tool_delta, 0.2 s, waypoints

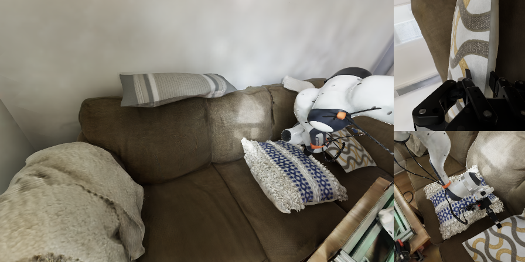R 847 603 833, 91 27 31, -33 92 19, 32. Camera 937, 3 57 82, 100 -6 0

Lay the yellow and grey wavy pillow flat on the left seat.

R499490514501500501468
